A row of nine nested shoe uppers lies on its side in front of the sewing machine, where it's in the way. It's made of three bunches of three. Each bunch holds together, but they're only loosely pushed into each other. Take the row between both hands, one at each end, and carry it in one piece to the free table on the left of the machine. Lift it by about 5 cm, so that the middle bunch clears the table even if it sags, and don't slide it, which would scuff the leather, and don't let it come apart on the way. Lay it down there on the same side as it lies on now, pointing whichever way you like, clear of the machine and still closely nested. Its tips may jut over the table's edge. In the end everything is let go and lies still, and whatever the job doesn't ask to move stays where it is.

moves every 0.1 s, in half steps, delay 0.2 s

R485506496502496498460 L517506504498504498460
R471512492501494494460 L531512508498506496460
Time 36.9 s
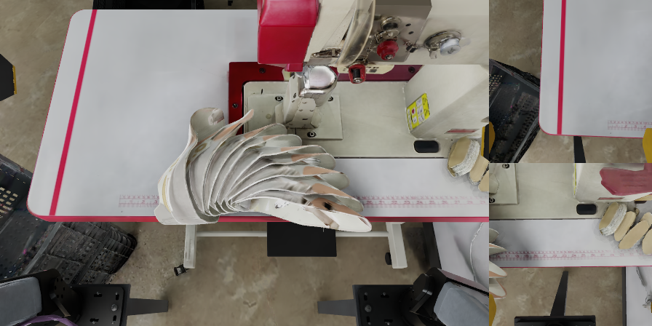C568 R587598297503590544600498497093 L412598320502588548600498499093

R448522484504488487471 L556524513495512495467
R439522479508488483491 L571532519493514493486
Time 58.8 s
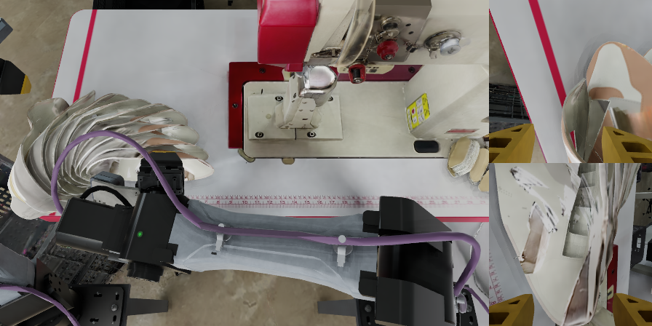C568 R467637301492564576508424565045 L397640347544587521588463471040

R507452489503502508500 L503498479489500495500
R501454492503500510500 L502506484492500497500
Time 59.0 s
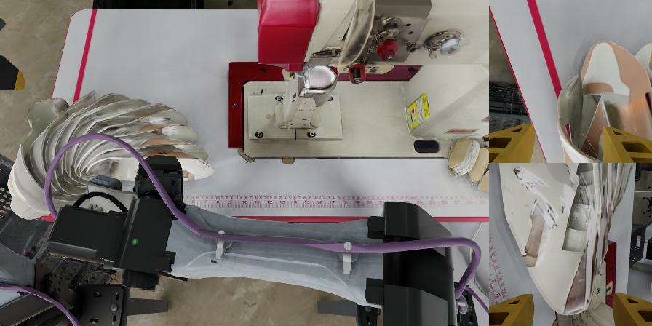C568 R468635299494564576508424564045 L397636345545587520588462472040

R497454492503500512500 L500508486492500497500
R497454492503500512500 L499508488494500497500
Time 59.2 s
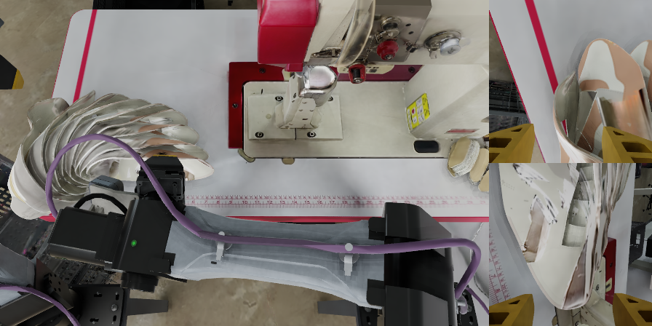C568 R468635299494564576508424564045 L397636345545587519588461472040

R497454492503500512500 L499508488494502497500
R495458495501500512500 L499508490494502499500
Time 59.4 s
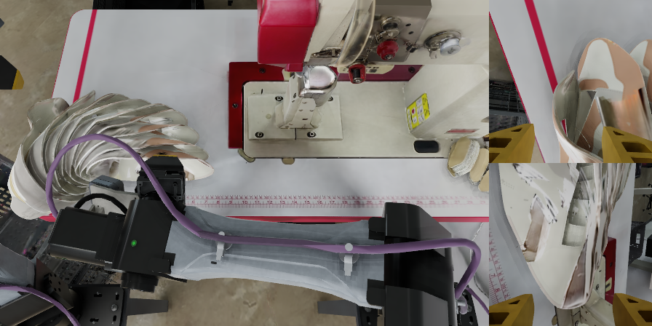C568 R468634299494564577508424564045 L398636344545587518588460472040

R498470496501500508500 L499508494
R498488498 L500508498
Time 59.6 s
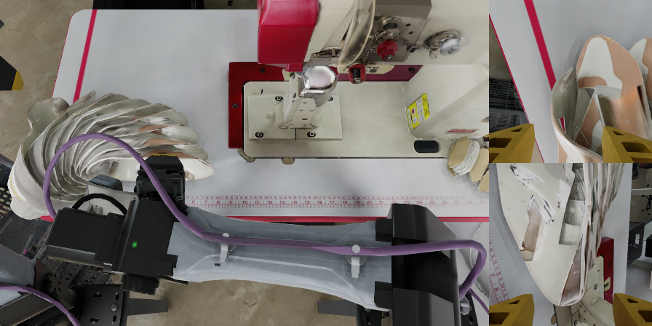C568 R468630298492563577511424564045 L397636344546587517587460473040

R500504498 L498508500
R500510498 L498506500
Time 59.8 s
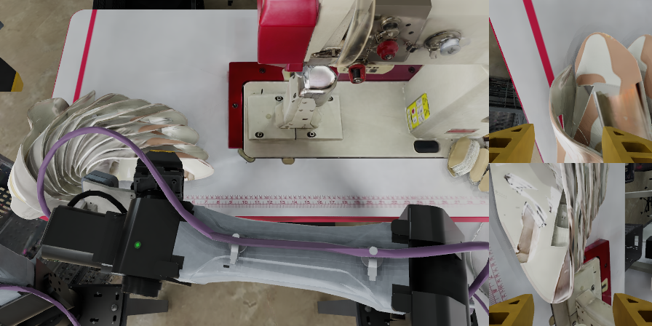C568 R468628298491563577513424563045 L398636343546587517587459473040

R498510500 L498504500
R498510500
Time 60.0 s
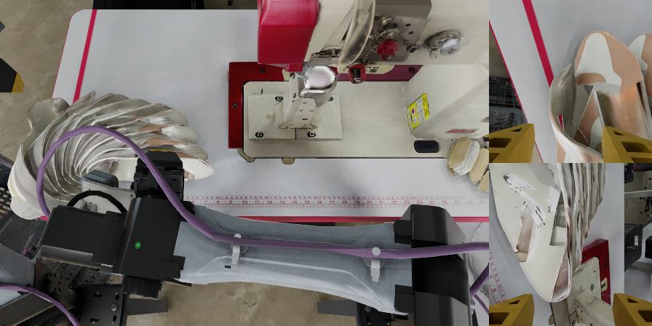C568 R468628298491563577513424563045 L398637343547587516587458473040

R498508500
R498508500
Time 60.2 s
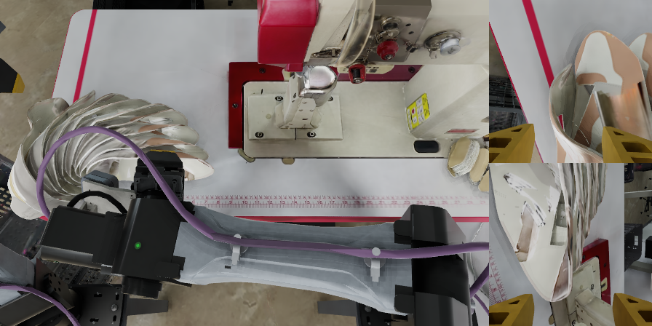C568 R468628298491563577513424563045 L398637343546587516587459473040

R498508500
R498508500
R498508500
R498508500
R498508500
R498508500
R498508500
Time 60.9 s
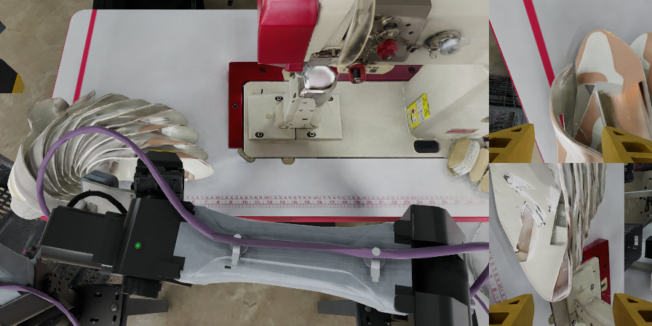C568 R468628298491563577513424563045 L397637343546587515587459473040

R498508500
R500506500
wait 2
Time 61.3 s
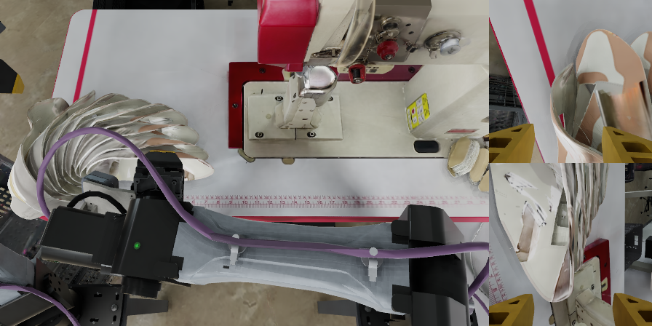C568 R468629298491563577512424564045 L397637343546587515587459473040

hold
hold
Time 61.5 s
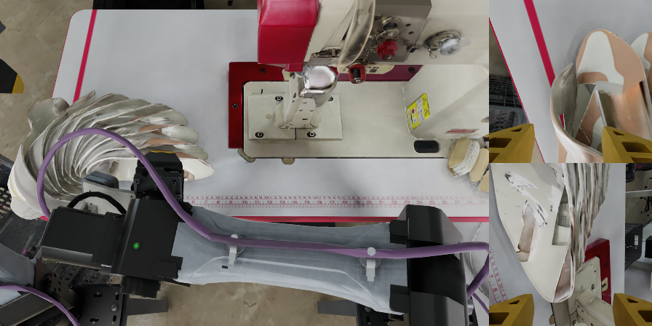C568 R468629298491563577512424564045 L397637343546587515587459473040

hold
hold
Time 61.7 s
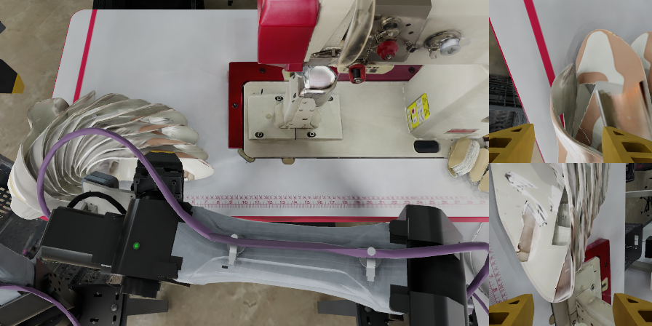C568 R468629298491563577512424564045 L397637343546587515587459473040

hold
hold
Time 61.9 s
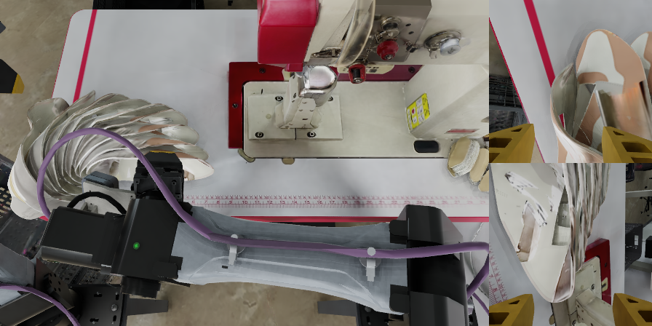C568 R468629298491563577512424564045 L397637343546587515587459473040

hold
hold
